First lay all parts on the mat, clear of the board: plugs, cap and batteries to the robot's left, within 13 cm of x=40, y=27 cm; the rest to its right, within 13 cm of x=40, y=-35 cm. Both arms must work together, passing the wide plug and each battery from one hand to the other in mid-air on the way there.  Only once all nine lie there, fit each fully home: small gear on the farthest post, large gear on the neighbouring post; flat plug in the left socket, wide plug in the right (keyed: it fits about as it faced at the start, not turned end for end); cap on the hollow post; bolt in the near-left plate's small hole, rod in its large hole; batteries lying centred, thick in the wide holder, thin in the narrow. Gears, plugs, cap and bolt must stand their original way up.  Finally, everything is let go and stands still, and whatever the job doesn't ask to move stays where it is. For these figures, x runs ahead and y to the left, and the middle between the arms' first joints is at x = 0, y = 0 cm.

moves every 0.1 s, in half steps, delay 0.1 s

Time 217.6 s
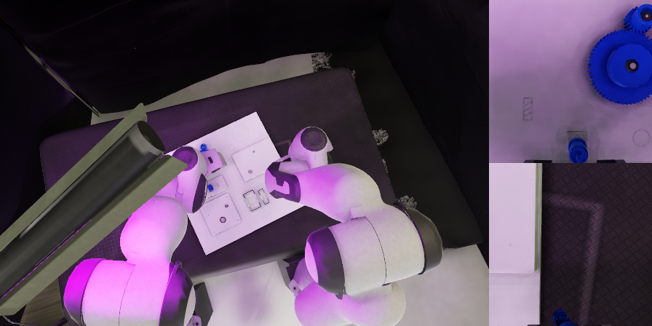C577 R542792317499600502588500547013e555651249 L463797305501600501589498546024e453661228

R427484436 L426480417
R447490452 L442486432
R445494453 L442488434
R440494454 L440488433
R432496448 L431490427
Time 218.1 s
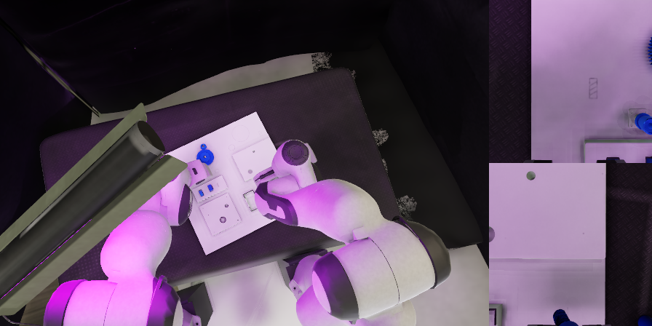C577 R530790308498600502589501546013e556649242 L451796294501600499589500546024e449657221

R445496458 L444490439
R443496457 L441488436
R440496456 L440488433
R431496450 L433488427
R445496460 L446490439
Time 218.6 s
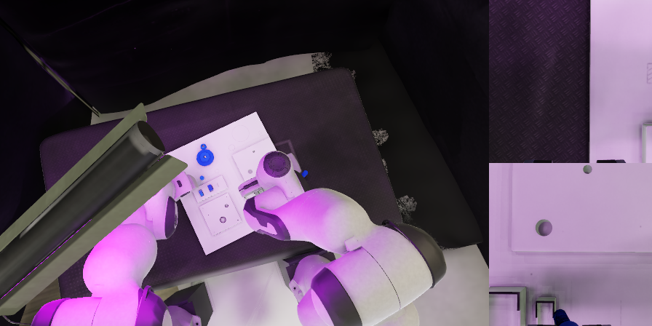C577 R518790299498600502589501546013e554649240 L440795284501600499589500546024e445654215

R443496457 L445490437
R440496454 L444492434
R431496450 L435494428
R445498460 L448496440
R441502459 L448502440
